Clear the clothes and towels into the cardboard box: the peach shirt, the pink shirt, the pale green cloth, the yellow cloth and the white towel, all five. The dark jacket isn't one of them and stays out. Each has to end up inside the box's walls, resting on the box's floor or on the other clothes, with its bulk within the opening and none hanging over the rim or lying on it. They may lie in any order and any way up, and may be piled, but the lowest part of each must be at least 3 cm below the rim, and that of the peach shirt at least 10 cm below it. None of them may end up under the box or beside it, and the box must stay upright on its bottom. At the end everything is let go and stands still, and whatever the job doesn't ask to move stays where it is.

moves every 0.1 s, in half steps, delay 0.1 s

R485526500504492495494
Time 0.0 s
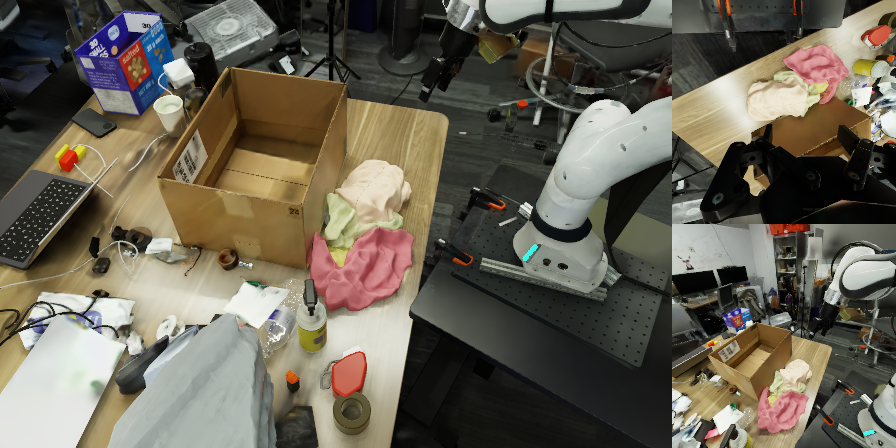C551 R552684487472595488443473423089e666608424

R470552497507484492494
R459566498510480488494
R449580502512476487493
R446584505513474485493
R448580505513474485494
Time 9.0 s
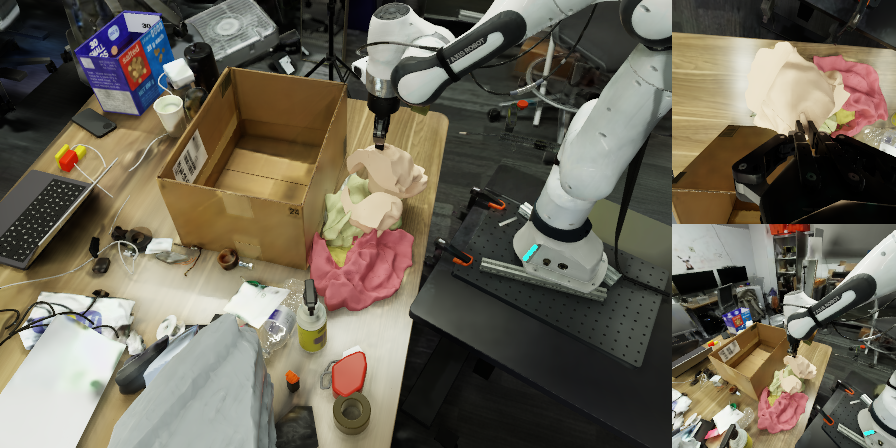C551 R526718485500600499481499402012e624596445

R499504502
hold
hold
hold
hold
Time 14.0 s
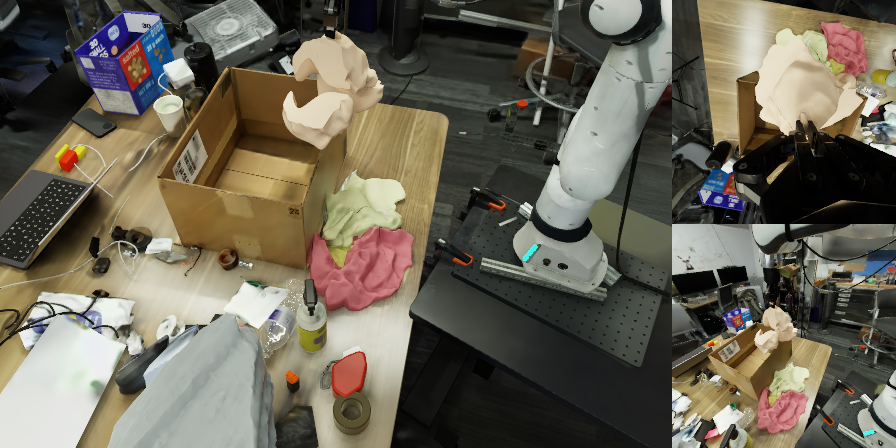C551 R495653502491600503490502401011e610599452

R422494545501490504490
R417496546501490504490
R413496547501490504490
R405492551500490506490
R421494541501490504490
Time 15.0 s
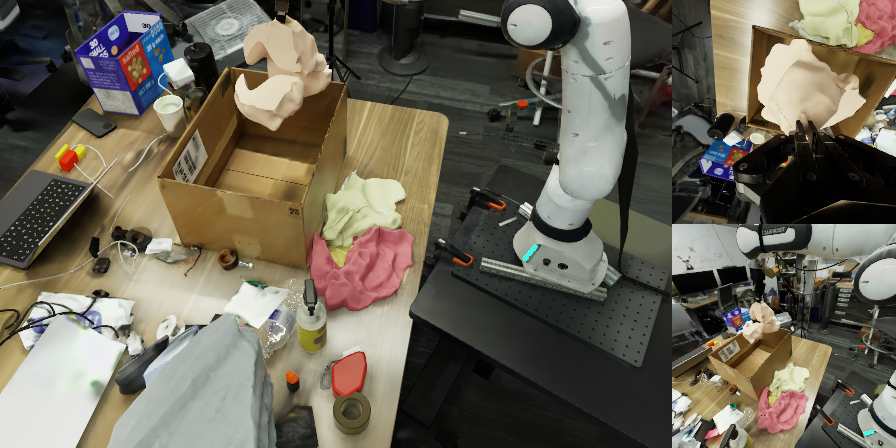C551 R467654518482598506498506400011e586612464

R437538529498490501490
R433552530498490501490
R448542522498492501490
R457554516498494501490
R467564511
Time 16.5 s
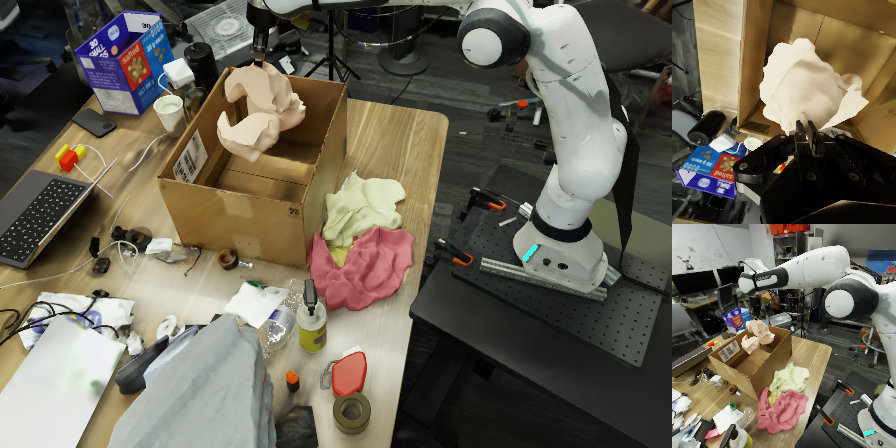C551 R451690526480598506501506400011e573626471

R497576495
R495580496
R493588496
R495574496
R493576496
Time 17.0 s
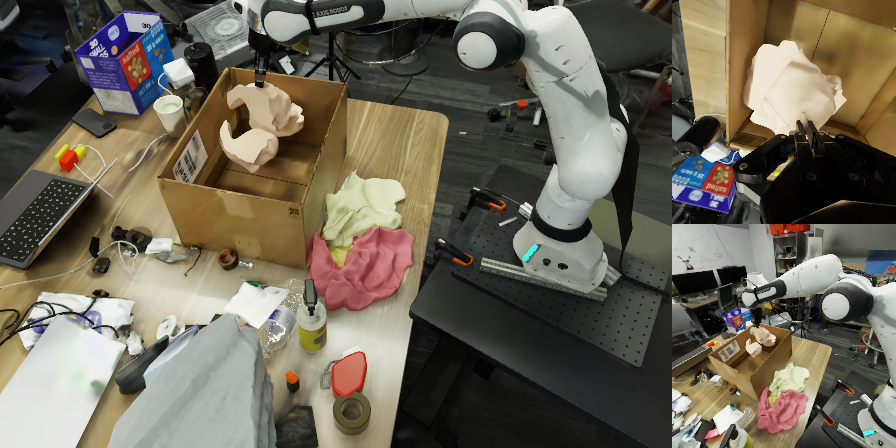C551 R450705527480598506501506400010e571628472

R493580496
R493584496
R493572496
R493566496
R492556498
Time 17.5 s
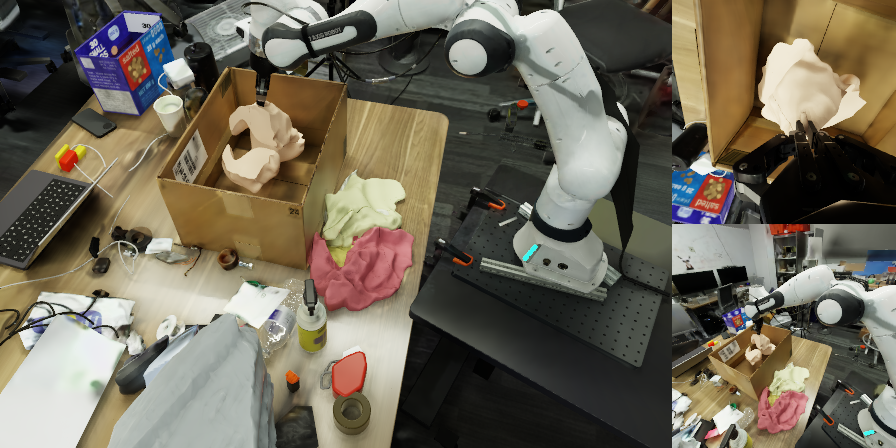C551 R449720527480598506501506400010e568632473

R495548496
R495542496
R497534497
R497528495
R497524495
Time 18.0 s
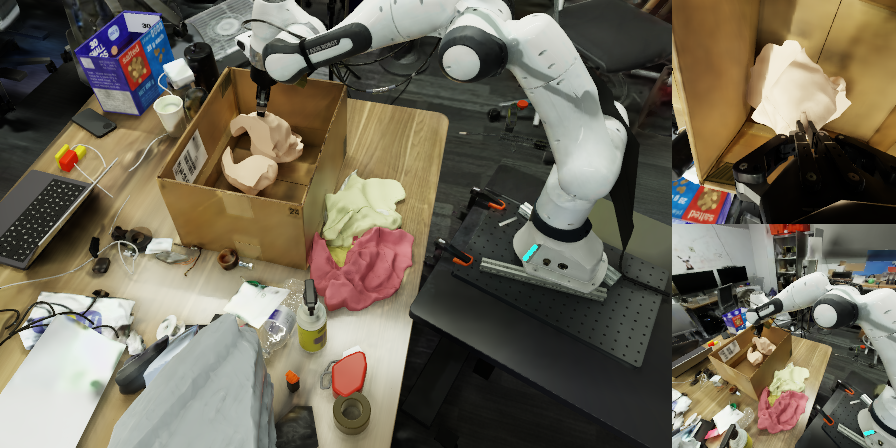C551 R448728527480598506501506400010e566636474

R497524495
R497524495
R497526495
R497520495
R497514495498496499529
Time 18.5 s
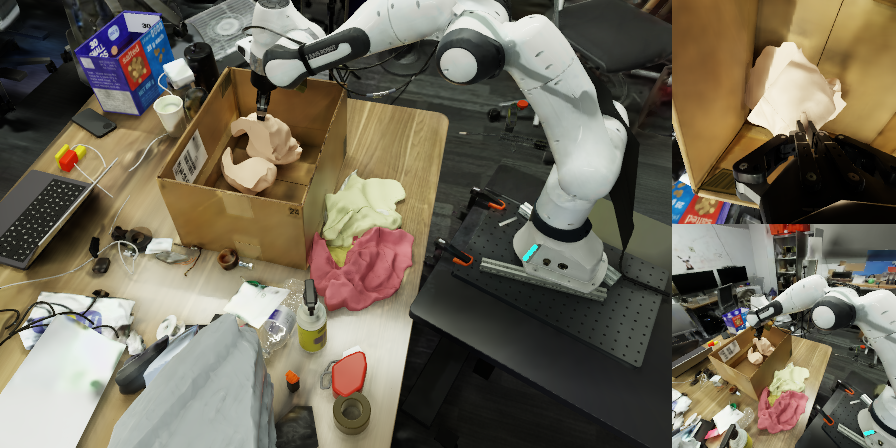C551 R448732527480598506501506400010e566637474

R497510495498496499529
R497508495498496499528
R497506495498496499519
R497506495498496499510
R497506495
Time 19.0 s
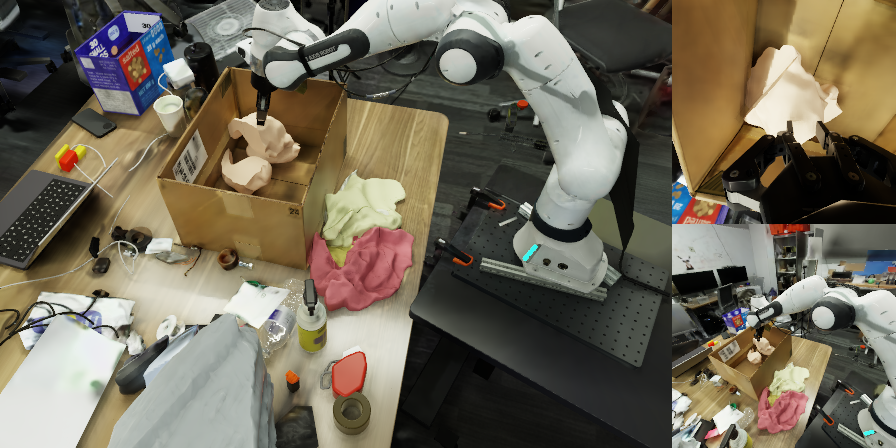C551 R448732527480598505502506400038e565638474

R497506497
R498504499
hold
hold
hold
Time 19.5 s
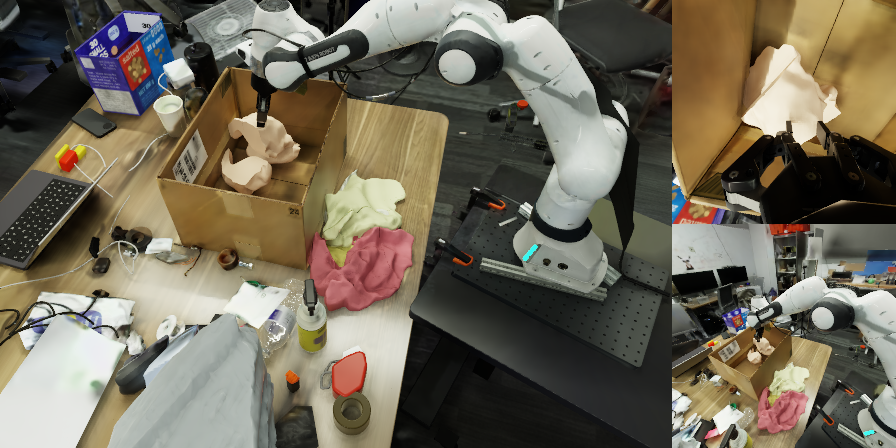C551 R448733527480598504503505400039e565638474

hold
hold
hold
hold
hold
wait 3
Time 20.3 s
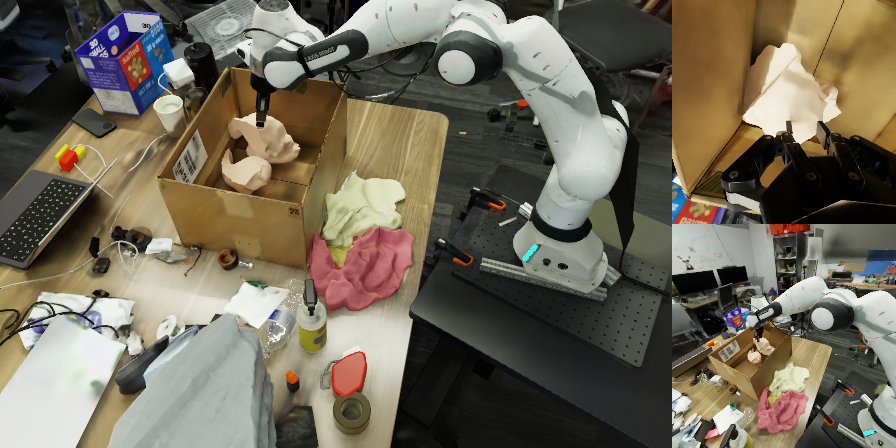C551 R447733527480598504503505400039e565638474

hold
hold
hold
hold
R509456497
R518410495
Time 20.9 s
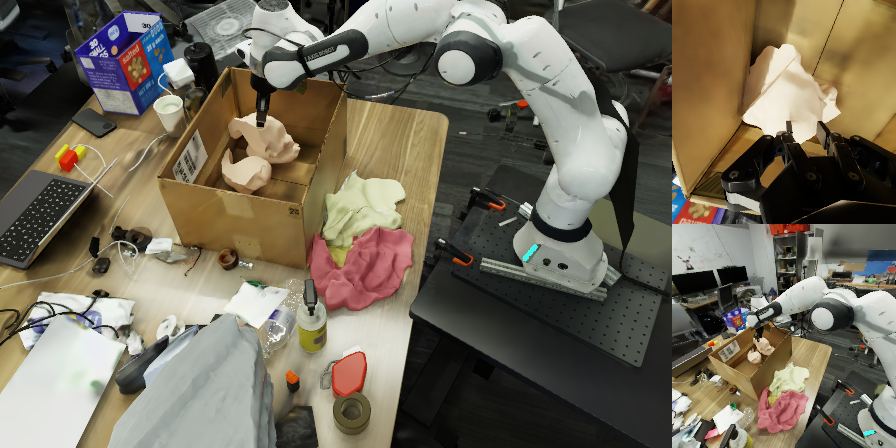C551 R447733527480598504503505400039e565638474

R531372488
R544348480
R568360456500498500500
R590384431500496500500
R603432414501494498500
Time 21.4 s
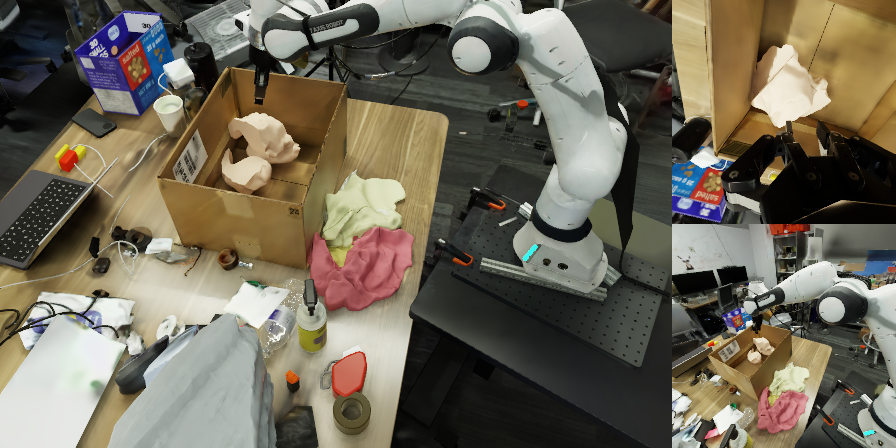C551 R450711525479598505503506400039e571629471

R608468405501494496500
R608490405502494499500
R581500430
R578504434503496503500
R579502432505496504500
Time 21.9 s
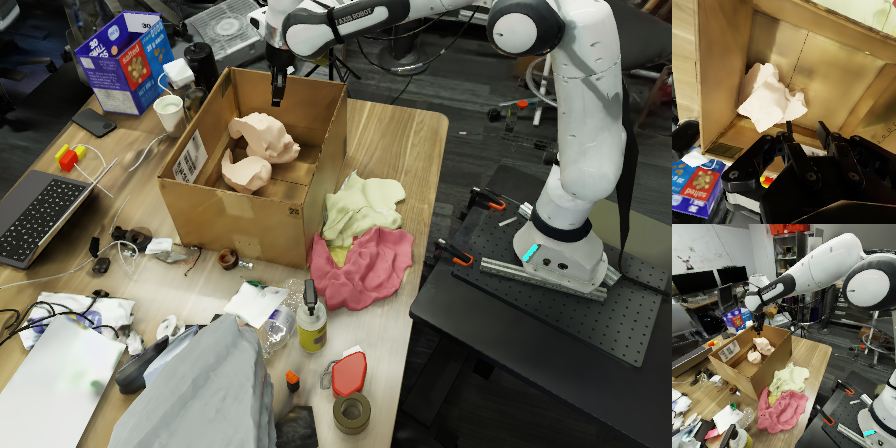C551 R462704511481598503508505400039e583614464

R583502425505494504500
R567498437505496506500
R570496433505496506500
R573494430507496506500
R580496422507496506500
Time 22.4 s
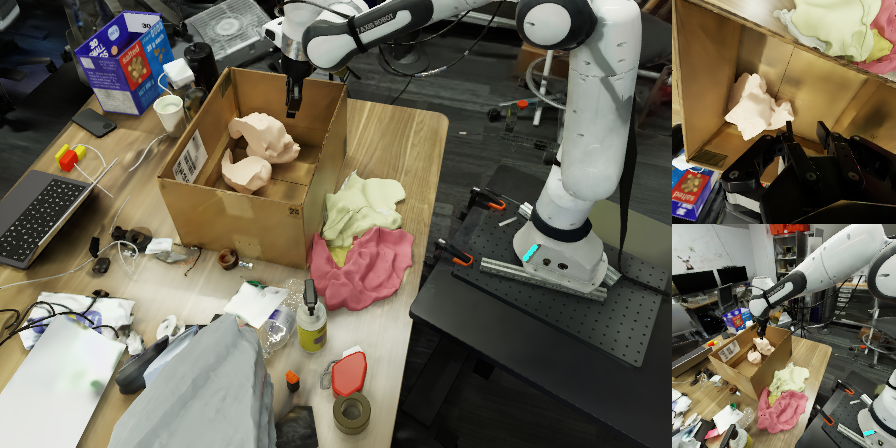C551 R472705501482598503511505401039e591607459

R567496437507496506500
R570496435507498506500
R573496432507498506500
R579498424507498506500
R565498438507498506500
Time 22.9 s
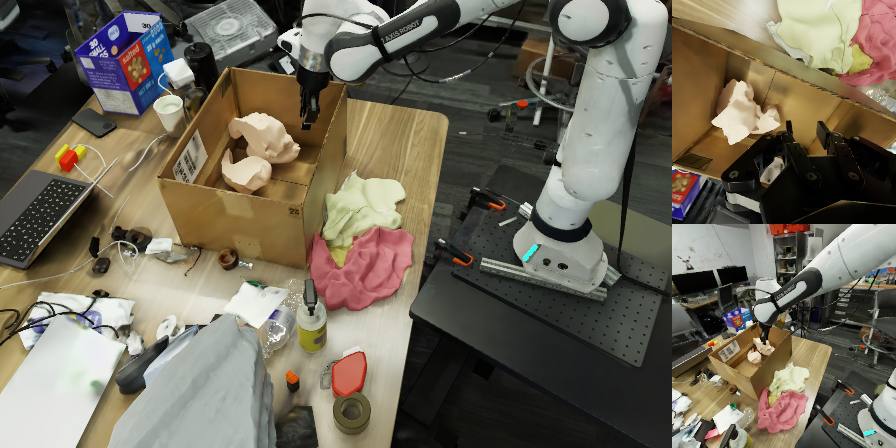C551 R481705490481598502515505401039e601602454

R568498435507498506500
R570500433508498507500
R577502425508498507500
R563502442508500507500
R565516444508498507500
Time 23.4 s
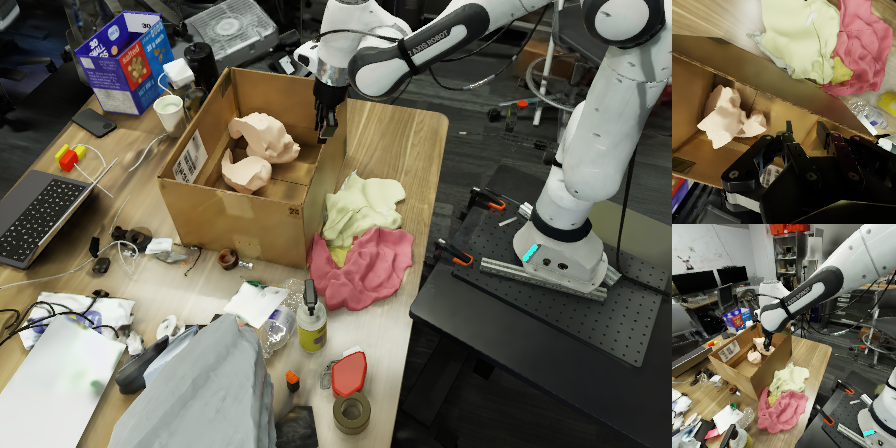C551 R491705478481598502518505402039e610599449

R564532446508498507500
R567548443509498505500
R557568450507500504500
R544580463508500507500
R534584477508502507500
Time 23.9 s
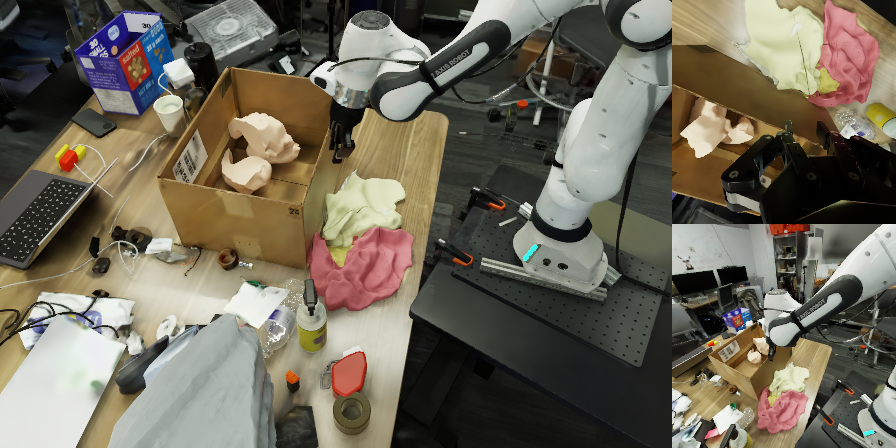C551 R499712469481598502520506402039e615597446

R525566487508502507500
R515562492507500504500
R506554493507500504500
R504550495507500506500
R504546495505500506500
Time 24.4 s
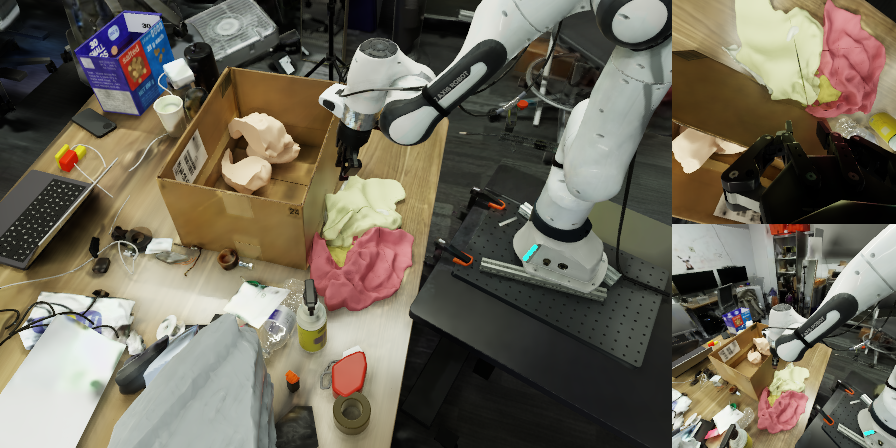C551 R502724467481598503520507402039e612598447

R506540493505500506500
R506534495505500504500
R506528495507500506500
R505526497507500506500
R506524495505502506500
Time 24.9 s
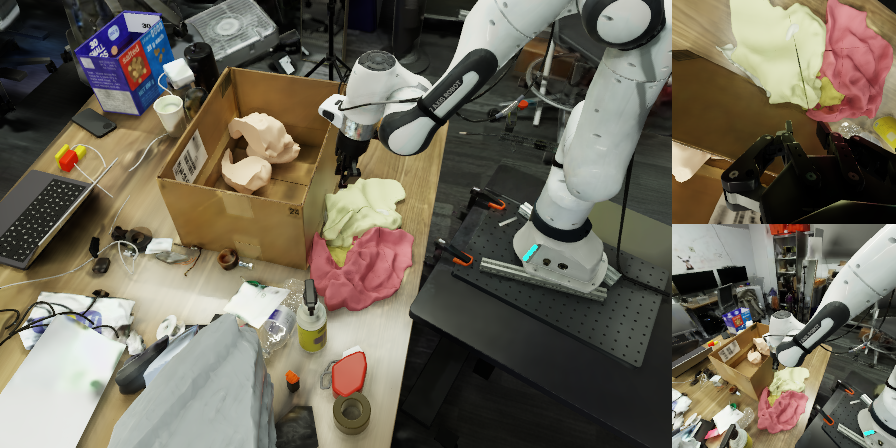C551 R502730467481598503520507402039e608599448

R507524496505502506500
R507518498505500506500
R507514498505500506500
R507508498505500506500
R507506496505500506500
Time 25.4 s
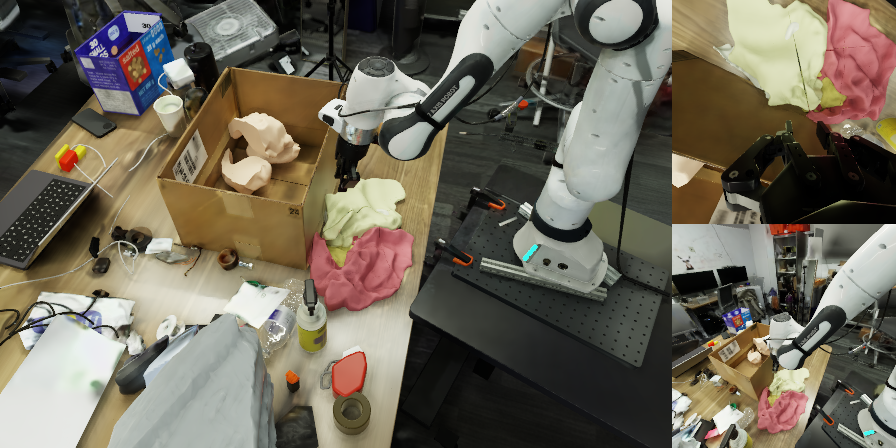C551 R502733467481598503520507402039e606600449

R507504496505500506500
R507504496505500506500
R507504496
R507500496
R505498497
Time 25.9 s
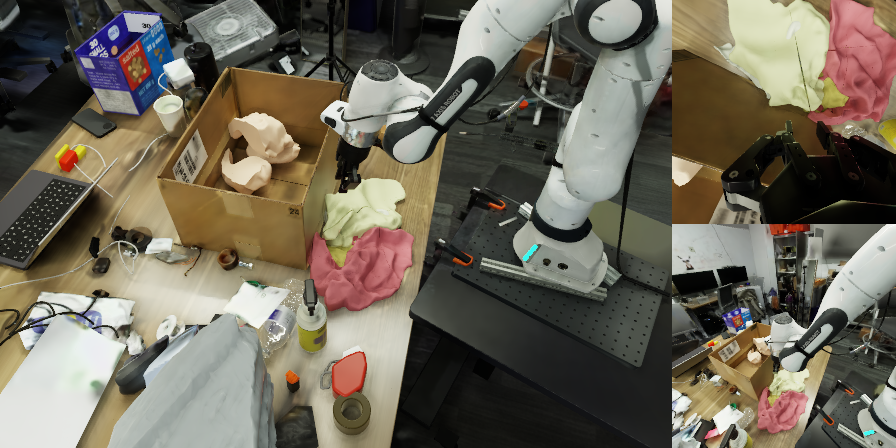C551 R502734467479598504520509402039e606600449

R502494499
R502494499
R502492501
R502494501
R502496501
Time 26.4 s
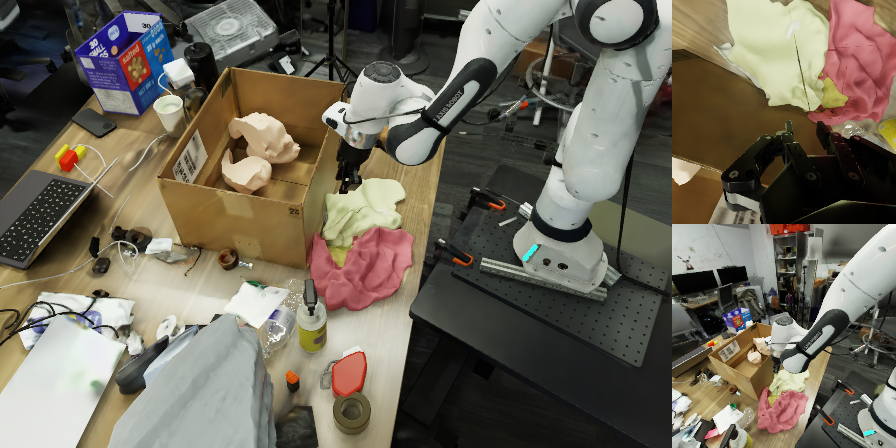C551 R502734467478597505519509402039e606600449

hold
hold
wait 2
R496530501
R491560502
R489564503
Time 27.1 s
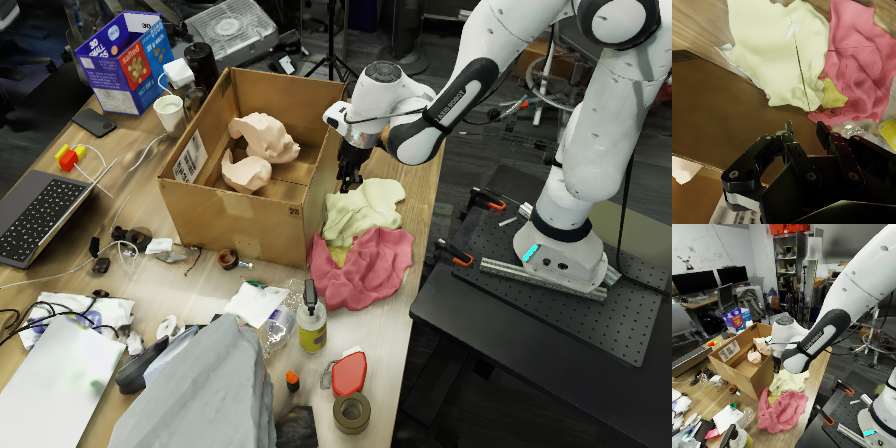C551 R503734467478597505520510402039e606600449

R482584505500498500500
R475596507
R474582509
R470588508501500502500
R462594507
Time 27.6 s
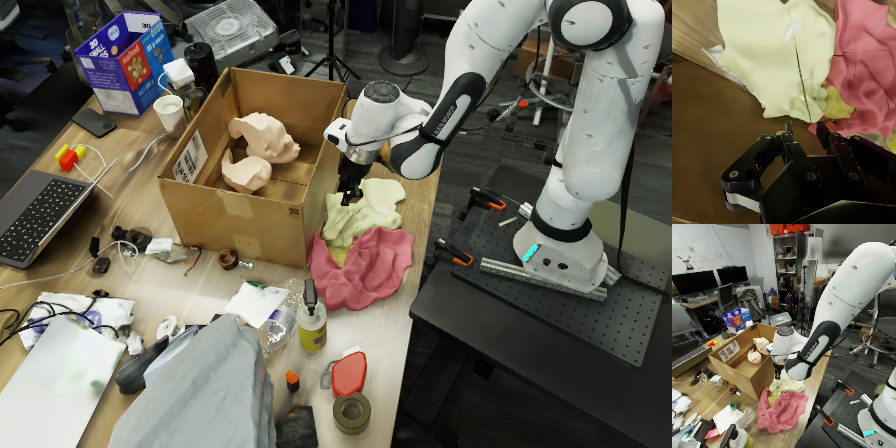C551 R503746467479598505520510403039e597604452

R463578506
R467582505
R470582508
R474572509
R477560508
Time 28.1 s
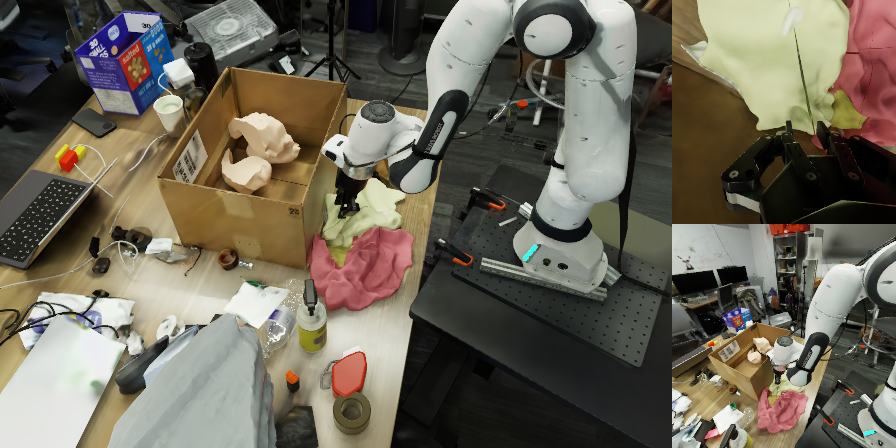C551 R502759467478597505520510403039e586609455

R477542508501498502462
R479526508501498502462
R480518511501500502464
R482514511502500501474
R482514511502500501483
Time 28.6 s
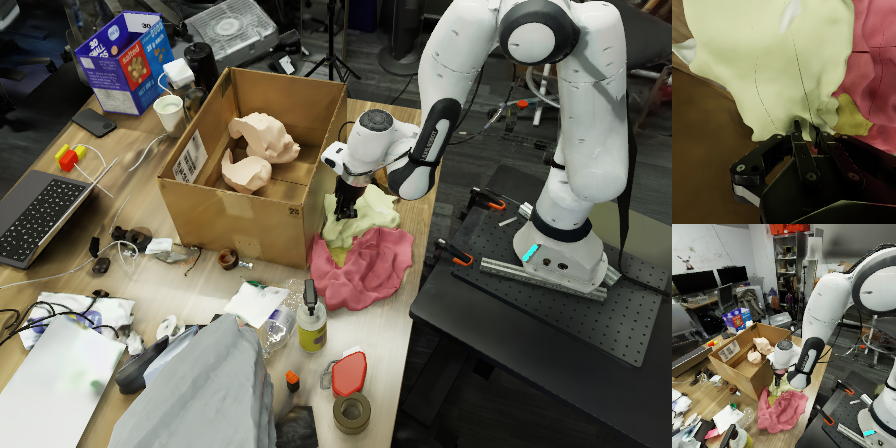C551 R501763466478597505520509403013e581613455

R483514509502500501492
R487516509
R490512505
R493508502
R498506499
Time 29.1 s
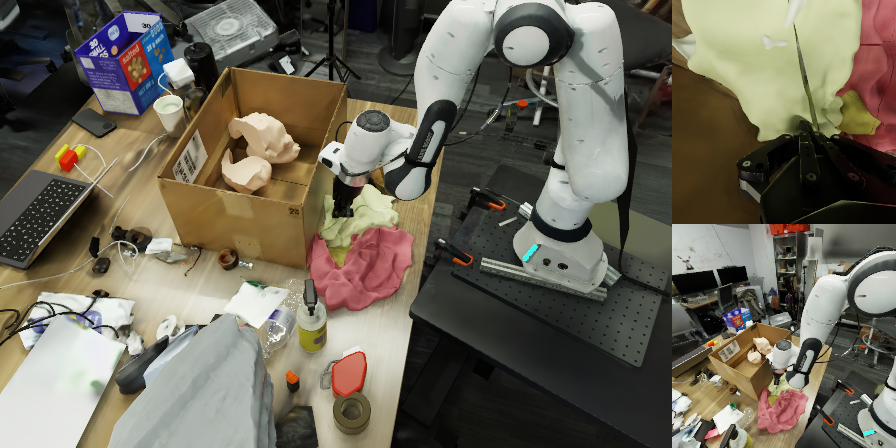C551 R499764468477597505520510403001e580614455

R500506500
R502506499
R502506499
R513484498
R523460494
R529428494
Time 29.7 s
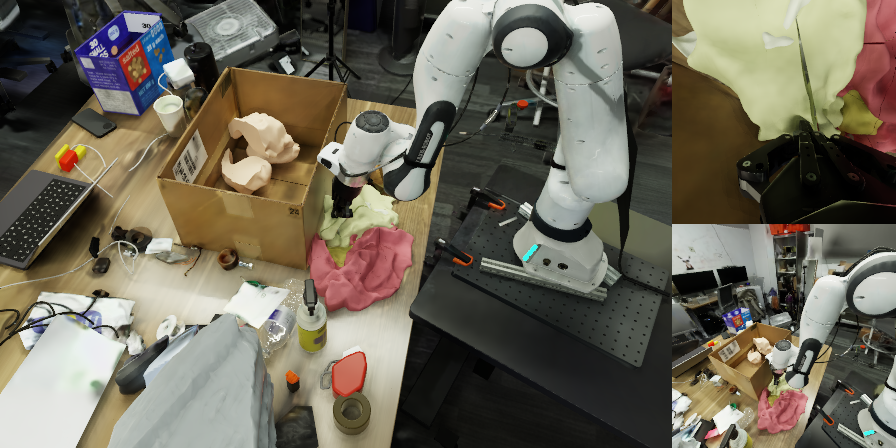C551 R498764468477597506520511403001e580613455

R536396492
R545370490
R552356493
R559352493
R563354492
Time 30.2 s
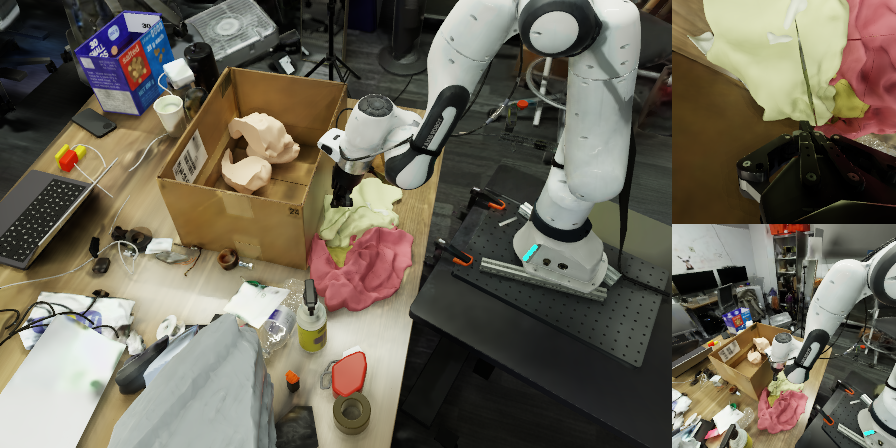C551 R498751467475597506519510402001e590607454

R559392491501496496500
R555430491501496496500
R550462494499496496500
R543482496500496494500
R537486496500496494500
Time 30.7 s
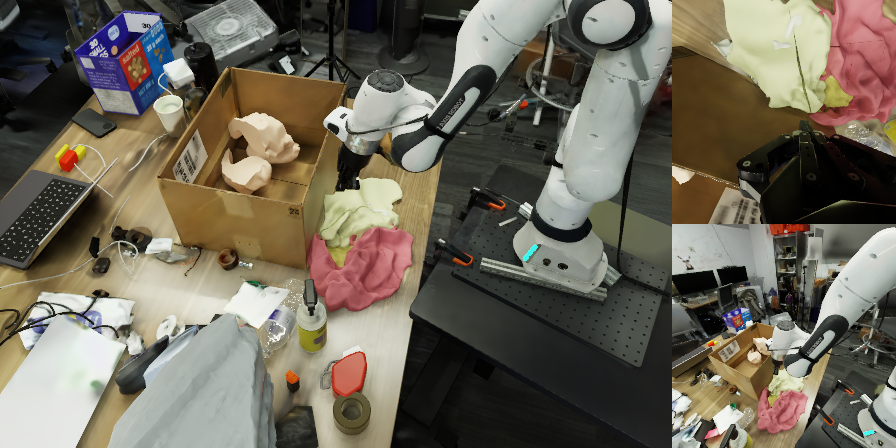C551 R502737466475597506519511402001e604600450

R533484495499496496500
R526480497
R517480499
R511484499
R504490499
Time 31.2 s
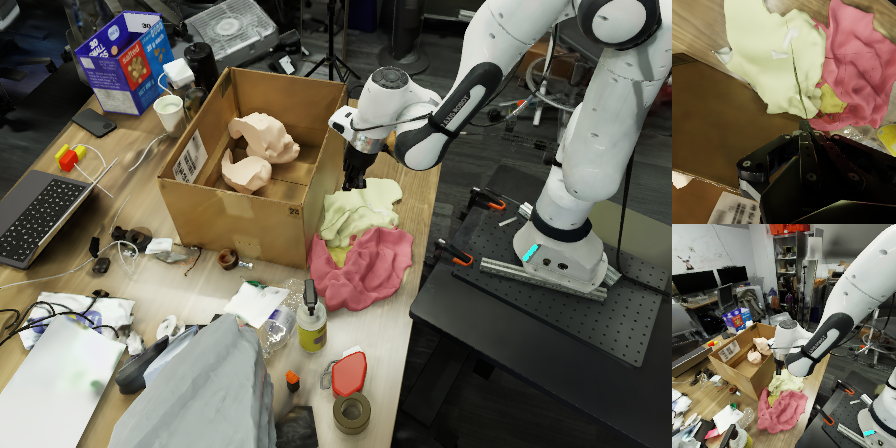C551 R506736466477597505520510403001e607599449

hold
R496504501
R496506501
R496506501
R494506500
R494506500
R494506500
R494506500
R494504500
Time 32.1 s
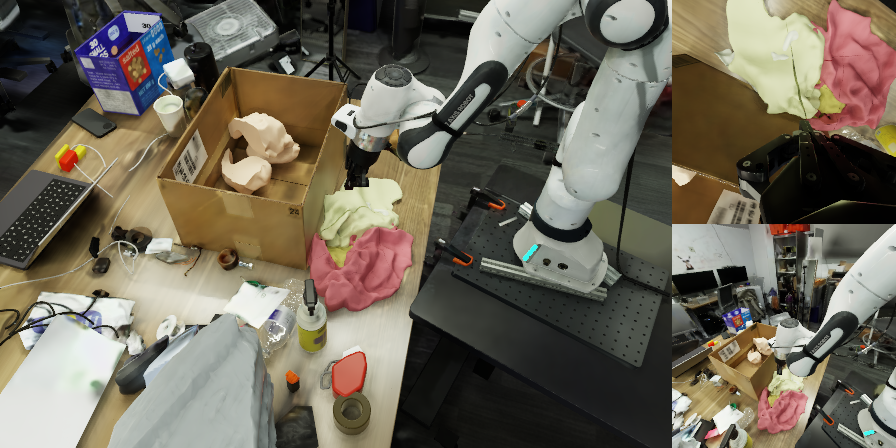C551 R507735466477597506521511403001e609599448

R493502502
R491500502
R491498502
R493498502
R496498501
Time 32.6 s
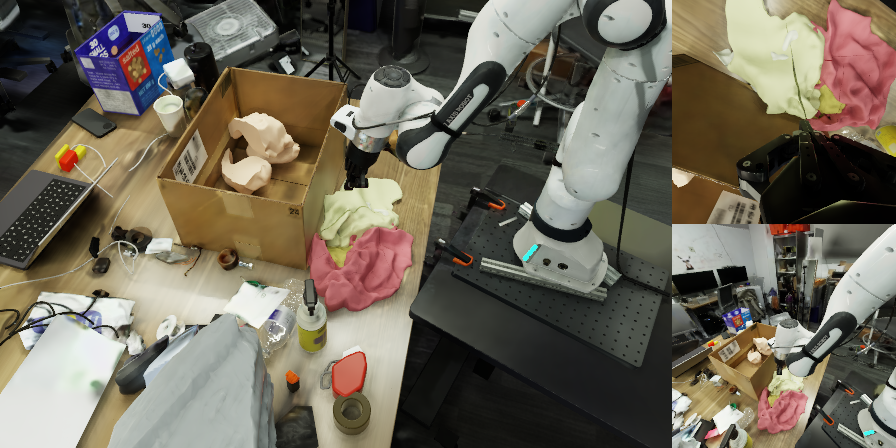C551 R506735466477597506521510403001e608599448

hold
hold
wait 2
R482524503501500502521
R465550506501500504521
R465554506501500502519
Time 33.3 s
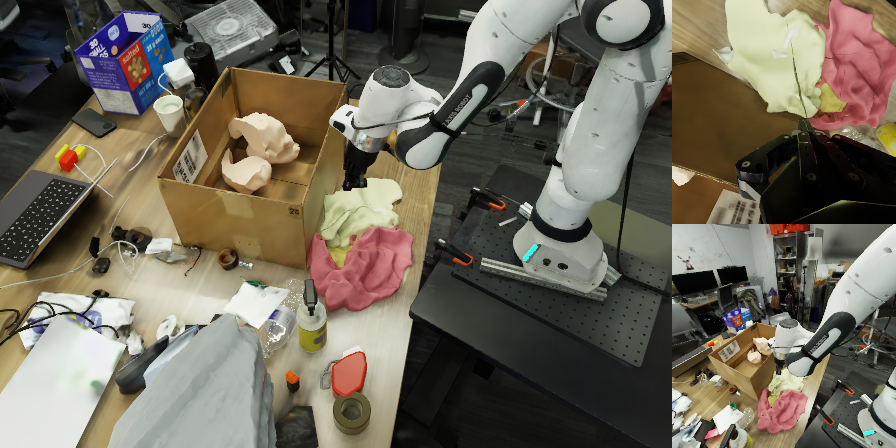C551 R505736466476597505521511403008e607600449

R460572509501502502528
R457578510501502504520
R462566507501502504518
R472566502501502502511
R480558498
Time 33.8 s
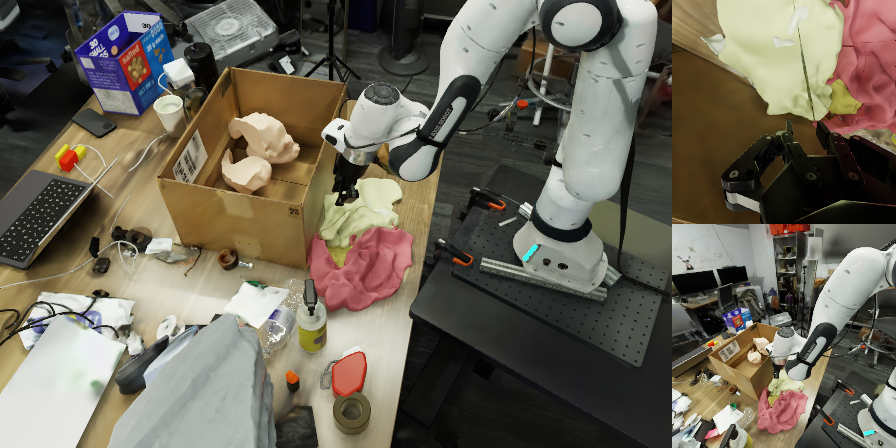C551 R500747468474596505521511403040e594605454

R485550495
R489542495
R491534495
R493524496
R493518496
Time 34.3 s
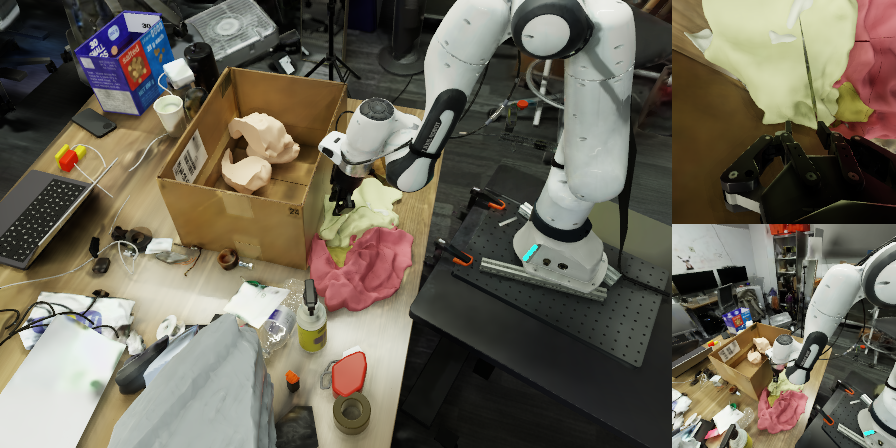C551 R498756468474597505521511403041e586610455

R495516496
R495516496
R497518497
R497518497
R497512495
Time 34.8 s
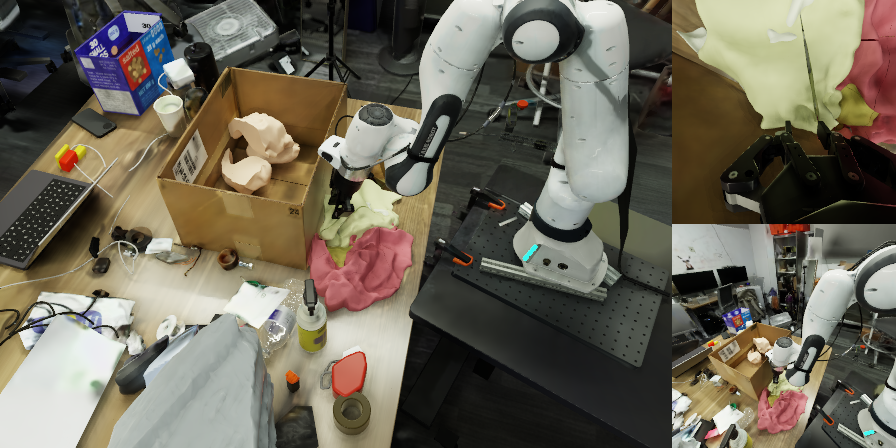C551 R498760468474596506521511403041e583611455

R497506495
R497502495
R497500495
R497498495
R497498495
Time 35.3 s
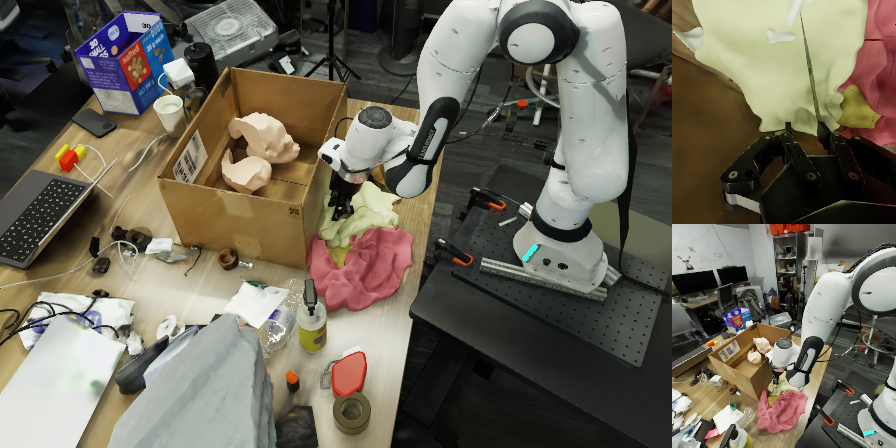C551 R498761468474596506521511403041e582612455

R499500496
hold
hold
hold
hold
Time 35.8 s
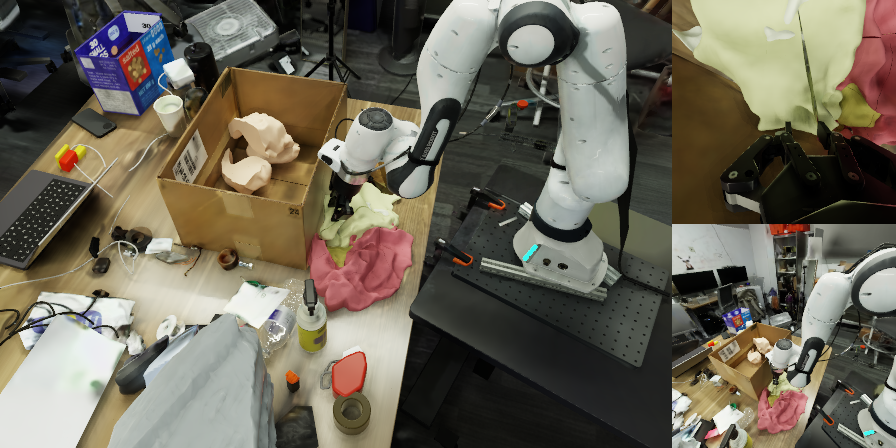C551 R497761467474596506520512403041e581612455

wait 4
R496506501
R492512500499502502500
R492514500
R494518500
R496518501
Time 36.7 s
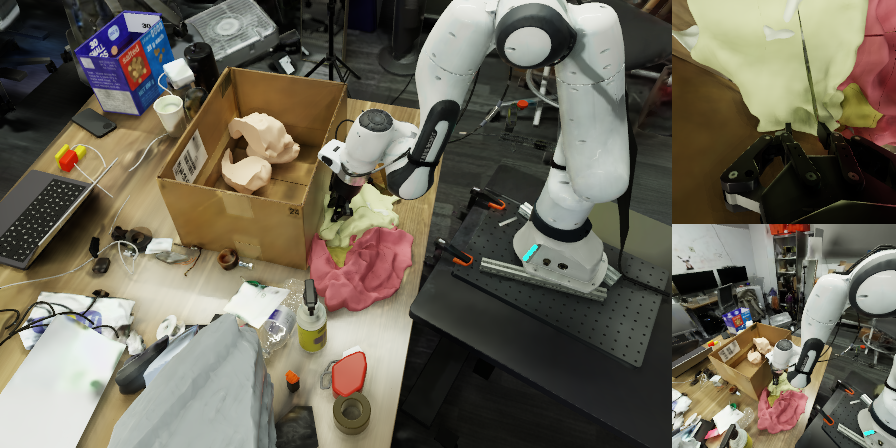C551 R497762467473596506519512403041e580613454

R496518501
R496518501
R496518501
R496512501500500500460
R496508501500500500460
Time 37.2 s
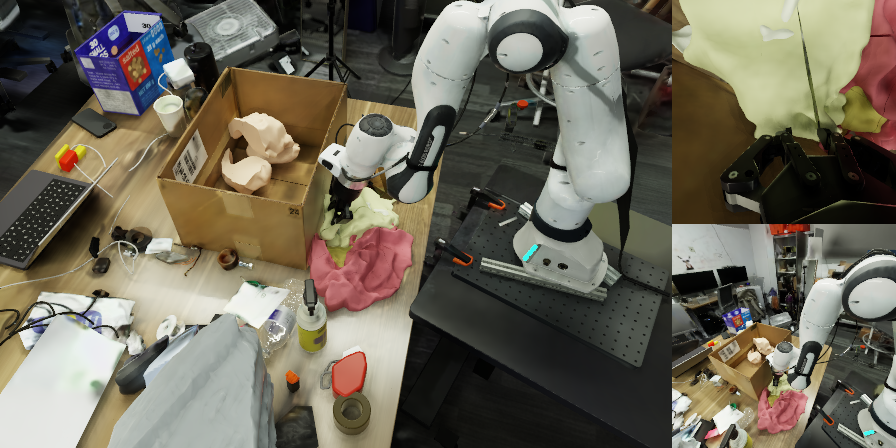C551 R497765467473596506519512403040e578615454

R496502501500500500463
R496500501500500500472
R496500501500500500480
R498500499500500500481
R498500499500500500481
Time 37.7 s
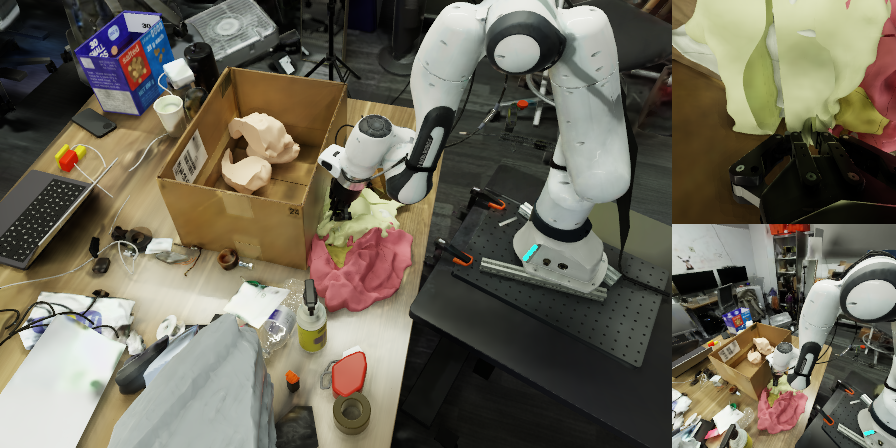C551 R497766467473596506519512403020e577616454

hold
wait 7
R509480498
R518458497
R525420495
R531384493
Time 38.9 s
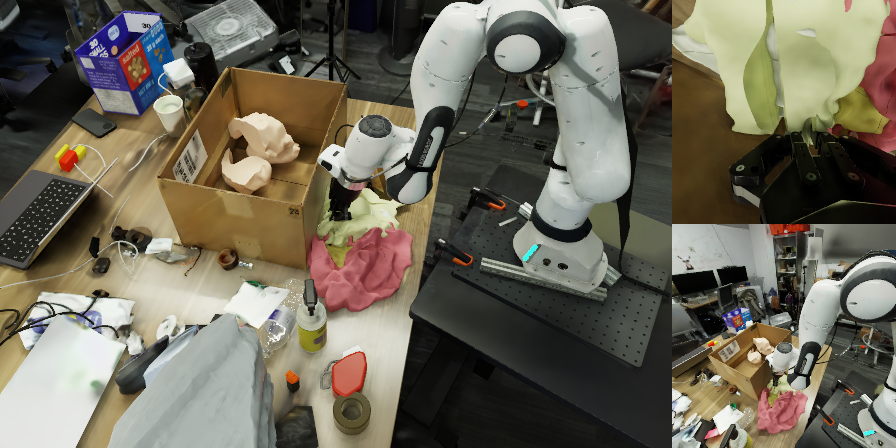C551 R496765467473596506519512403019e579615454

R539352497
R544338499
R552334501
R557340498
R555384498
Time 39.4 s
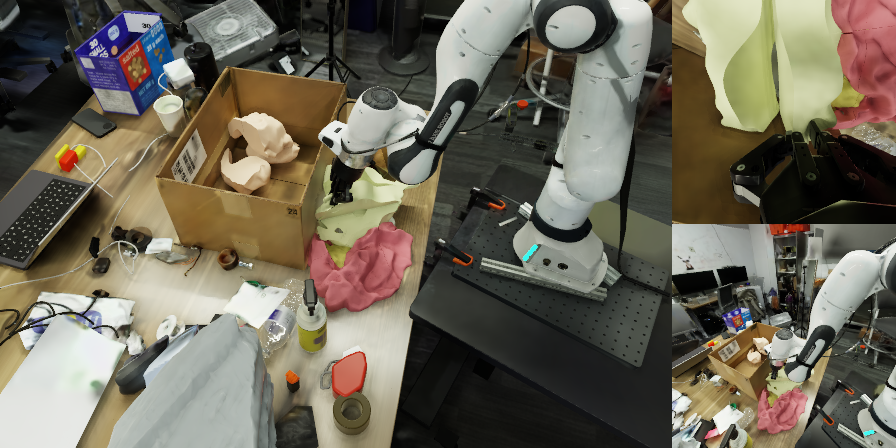C551 R497744466472596506517511402017e594605453

R551430497503496497490
R547468497501496496490
R540492499500496494490
R535498500500496494490
R529496500499496496490
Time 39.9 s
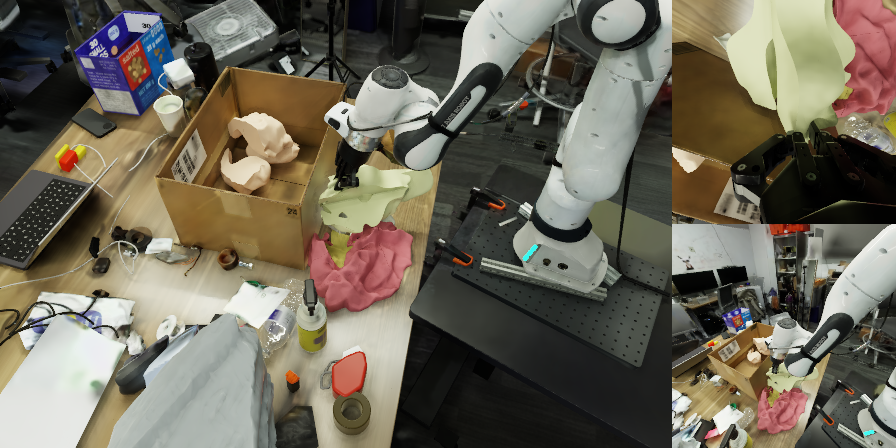C551 R500733466472596507517512402016e607600449

R523492499
R517490499
R511492499
R504494499
hold
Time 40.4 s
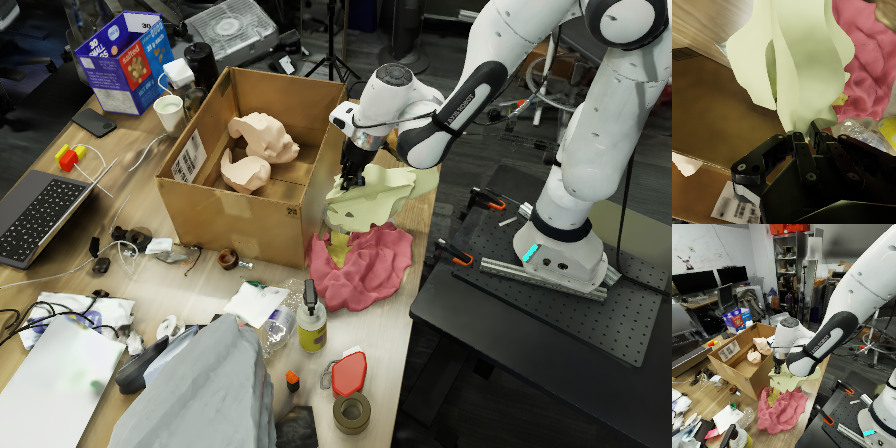C551 R504732466473596506519512403015e609599448

hold
R498504501
R498504501
R496504501
R496504501
R496504499
R496504499
R496504499
R496504499
R501458498
R505412497
R509368497
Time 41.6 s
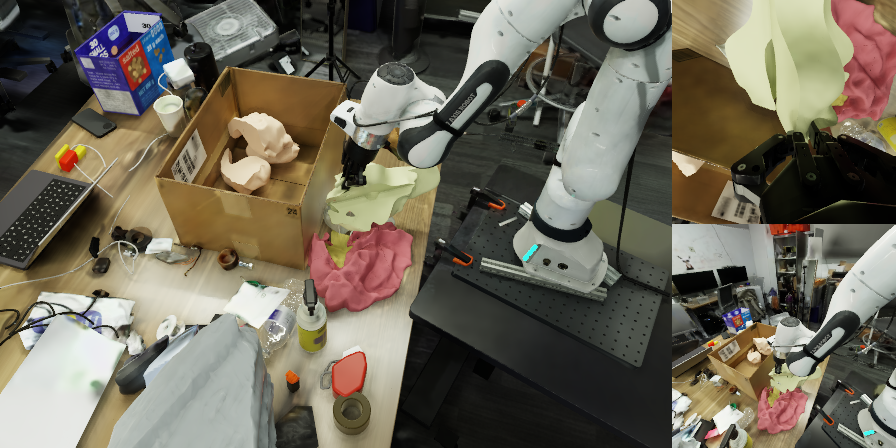C551 R504731466473596506519511402015e612598447

R514336496
R519324491
R524324490
R526330491
R523336492
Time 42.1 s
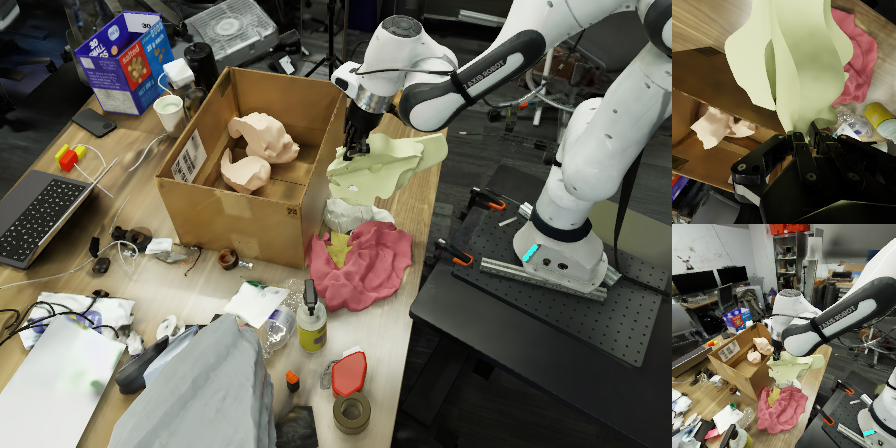C551 R505704465473596507519512403015e629596440

R507344498
R489348501
R458380508498502501490
R431414513496506501490
R416442516496508501490
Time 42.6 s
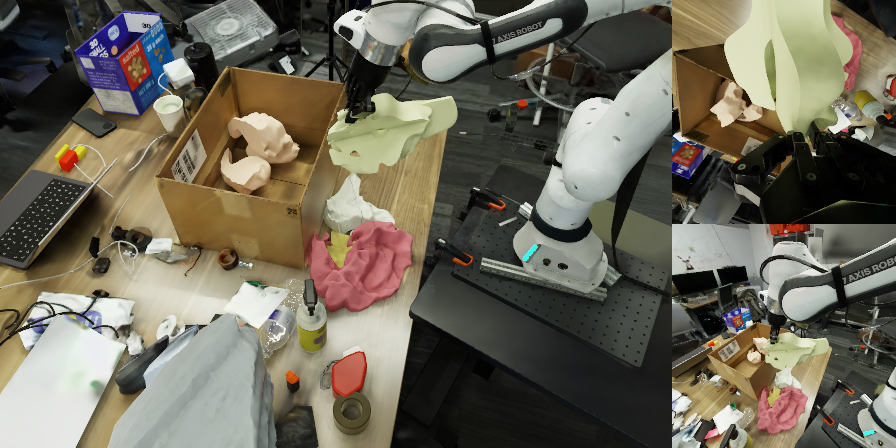C551 R505677464472596508519513403015e639597436

R400472520494512500490
R391490524494514498490
R386498526496516499490
R411500524499514498490
R411498525501514498490
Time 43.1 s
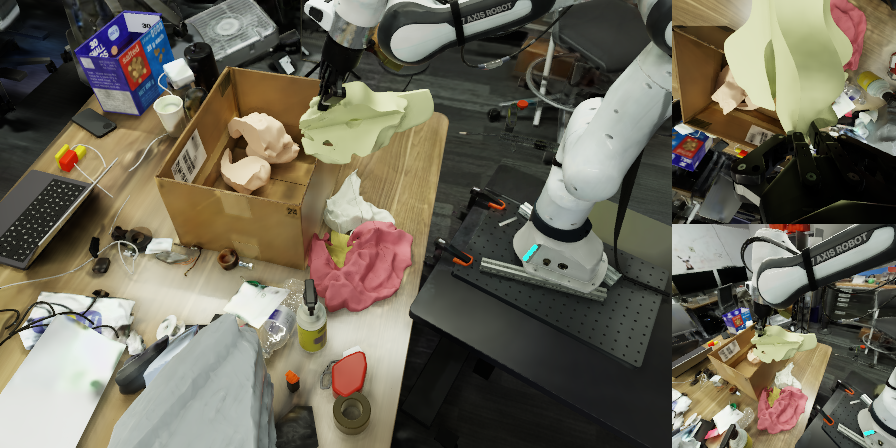C551 R490672466470595505516510402015e627596441

R408496529502514501490
R397492530502514501490
R419494528502512499490
R414496529502514499490
R410498529502514499490
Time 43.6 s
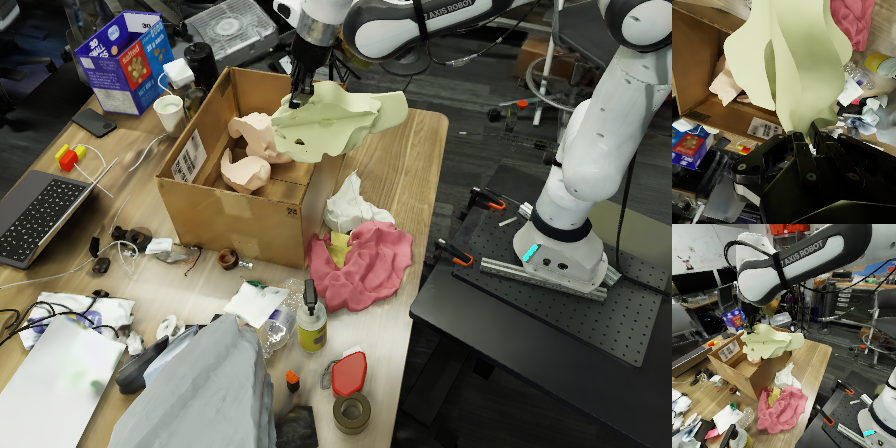C551 R475672468469595504512508401015e613598445

R398496532504516501490
R419496528504514499490
R414498529502514499490
R408498527502514499490
R396496527502514501490
